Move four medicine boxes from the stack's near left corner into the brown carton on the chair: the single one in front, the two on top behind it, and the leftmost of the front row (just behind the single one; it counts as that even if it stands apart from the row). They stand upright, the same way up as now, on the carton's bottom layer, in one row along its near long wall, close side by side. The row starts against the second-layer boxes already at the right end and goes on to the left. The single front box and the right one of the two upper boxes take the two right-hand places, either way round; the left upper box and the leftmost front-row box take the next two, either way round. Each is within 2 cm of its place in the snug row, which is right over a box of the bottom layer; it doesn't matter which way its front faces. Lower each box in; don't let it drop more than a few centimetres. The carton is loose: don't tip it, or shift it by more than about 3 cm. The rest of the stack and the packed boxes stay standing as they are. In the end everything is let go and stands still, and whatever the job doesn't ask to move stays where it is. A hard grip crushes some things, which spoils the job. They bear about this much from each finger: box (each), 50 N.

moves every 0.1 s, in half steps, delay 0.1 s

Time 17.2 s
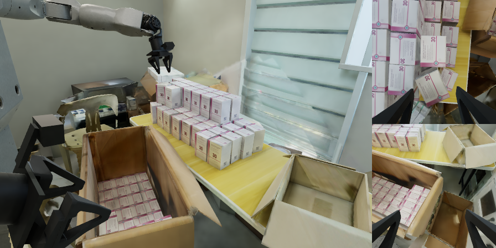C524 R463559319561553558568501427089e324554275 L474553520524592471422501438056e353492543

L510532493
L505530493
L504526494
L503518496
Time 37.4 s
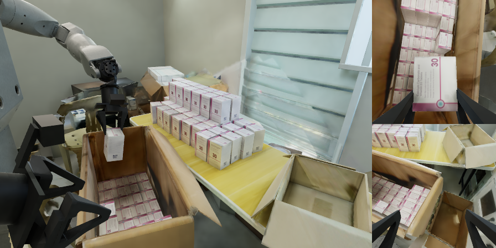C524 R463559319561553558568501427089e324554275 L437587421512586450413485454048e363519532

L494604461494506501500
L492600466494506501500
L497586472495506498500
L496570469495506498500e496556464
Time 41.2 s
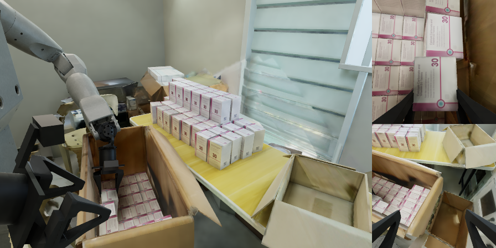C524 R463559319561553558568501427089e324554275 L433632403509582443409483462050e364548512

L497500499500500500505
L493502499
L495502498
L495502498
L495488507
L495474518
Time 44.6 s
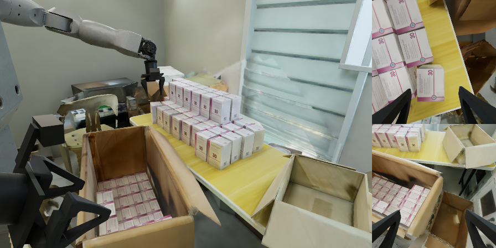C524 R463559319561553558568501427089e324554275 L461578517511593464404500471063e350503541

L503528496
L506518499
L512508505
L513502507
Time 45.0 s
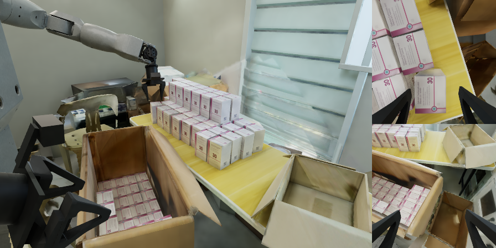C524 R463559319561553558568501427089e324554275 L461584514510592463404499471063e351506540

L509500509
L508498507
L507496510
L507496510
L507496510
L507496510
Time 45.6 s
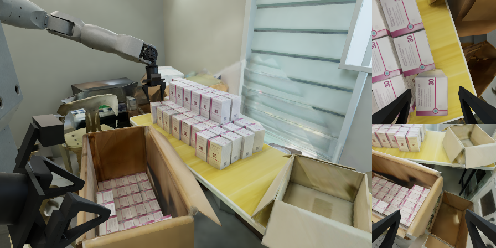C524 R463559319561553558568501427089e324554275 L462584514510592463404499471063e352506540

L505496506
L504496504
L502498504
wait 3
L501512497
L499524494
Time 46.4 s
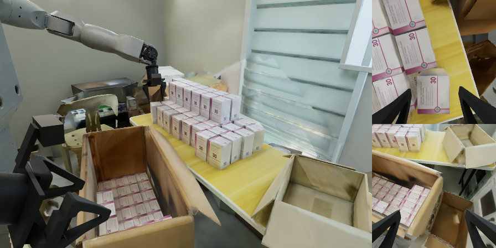C524 R463559319561553558568501427089e324554275 L462584515511593464404500471063e352507540

L500530491
L499532485
L500528487
L500524487
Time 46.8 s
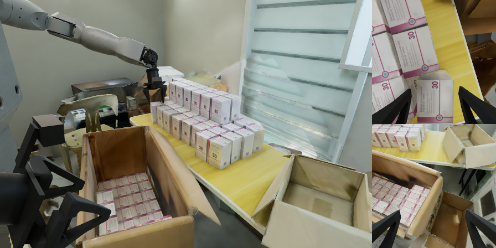C524 R463559319561553558568501427089e324554275 L463589514512593464404501470063e352508539

L500518491
L499514494
L498508496
L498506496
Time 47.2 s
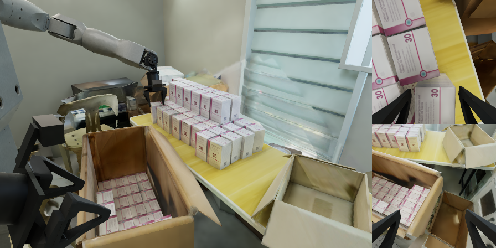C524 R463559319561553558568501427089e324554275 L463591513512593464404501471063e353509539

L499506498
L499506498
L499504498
L498504496
L498504496
L499504498
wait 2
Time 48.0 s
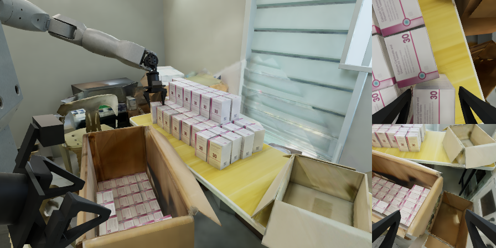C524 R463559319561553558568501427089e324554275 L463592513511593464404500471063e353509539

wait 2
L500498500500500500495
L500498500500500500495
L500498500500500500492
L500498500500500500492
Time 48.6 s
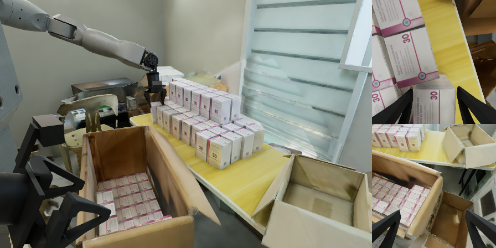C524 R463559319561553558568501427089e324554275 L463592513511593464404500471057e354510539

L500500500500500500492
L500500500500500500492
L500500500500500500492
L500500500500500500492
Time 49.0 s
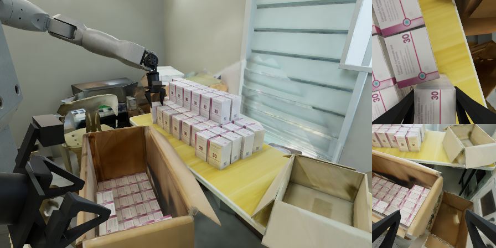C524 R463559319561553558568501427089e324554275 L463592513511593464404500471049e354510539

L500500500500500500492
L500500500500500500506
hold
L492484502
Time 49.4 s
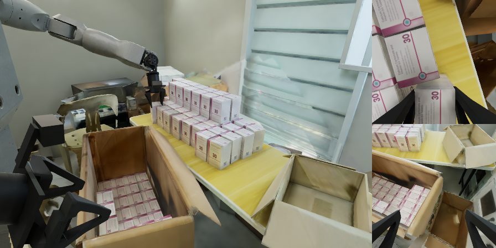C524 R463559319561553558568501427089e324554275 L463592513512593464404501471048e353509539

L483468502
L465446493
L452428497
L436422469497496499500
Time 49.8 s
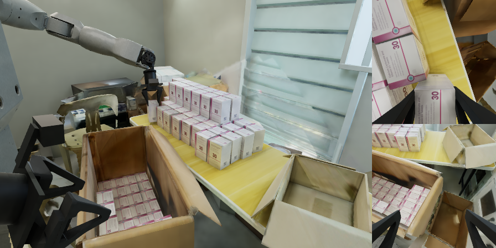C524 R463559319561553558568501427089e324554275 L458587510510593464404499472048e349507540

L425428443497494499500
L412442417495496503500
L409448407495496503500
L416452403493494504500
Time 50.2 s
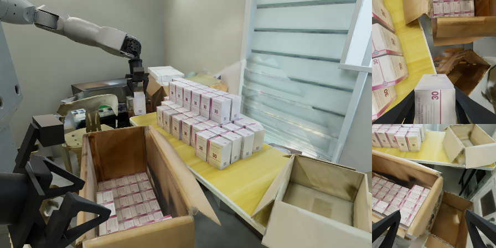C524 R463559319561553558568501427089e324554275 L444574497511592462405498469048e336500543

L417456400491494504500
L431460392491494504500
L438464384491494504500
L468476373493496504500e515530495
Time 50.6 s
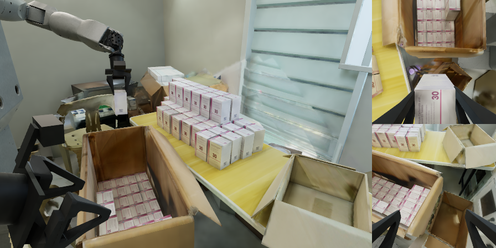C524 R463559319561553558568501427089e324554275 L429566477510590457407493464048e328497544

L491484366493498504500e550554489
L519500350495498503500e590578480
L526508333492504506500
L535518337494506505500e629592458
